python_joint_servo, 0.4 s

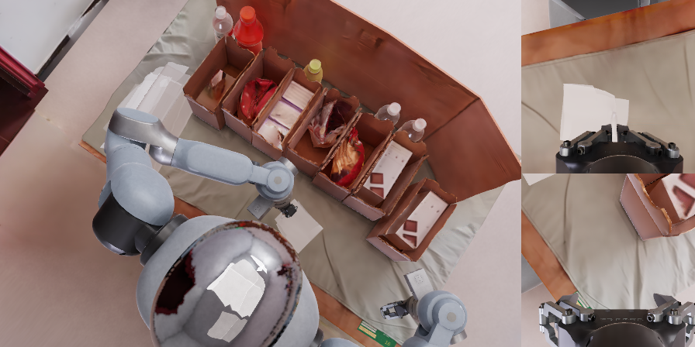R joints -86 50 38 118 -49 -41 -87, 231 -360 176, 1 0 -100, 87 -50 0, 103. L joints 39 -54 41 -104 65 -28 64, 235 32 73, -3 -21 -98, 8 97 -21, 8. Camera 71 -4 1472, 15 12 -98, 63 -78 0
right.servo_j([-1.507, 0.867, 0.663, 2.061, -0.850, -0.722, -1.524])
right.gripper.move(0.103)
left.servo_j([0.677, -0.940, 0.717, -1.816, 1.139, -0.495, 1.117])
left.gripper.move(0.008)

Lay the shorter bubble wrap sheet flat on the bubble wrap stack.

left.servo_j([0.653, -0.940, 0.734, -1.841, 1.121, -0.479, 1.127])
left.gripper.move(0.000)
